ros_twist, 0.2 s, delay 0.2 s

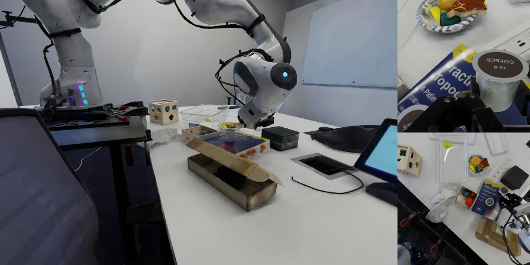R 624 -216 109, 34 73 -59, 85 -51 -14, 39. Camera 143 -812 315, 36 88 -31, 93 -38 0

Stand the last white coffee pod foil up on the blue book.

twist: {linear: {x: 0.006, y: -0.012, z: 0.002}, angular: {x: 0.00, y: -0.07, z: 0.00}}
gripper: {position: 0.000}
